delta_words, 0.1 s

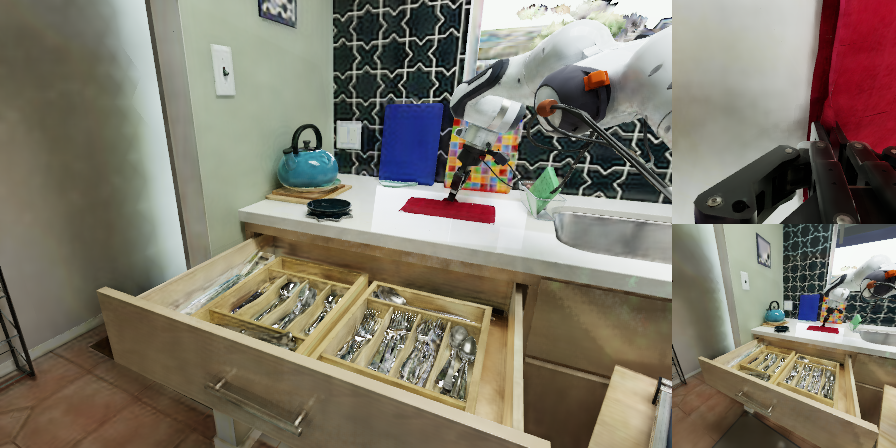R 360 279 1055, -31 95 6, -49 -11 -86, 9. Camera 310, 0 33 94, 100 0 0

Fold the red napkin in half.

R left 1 away 3 tipaway 0 close 9
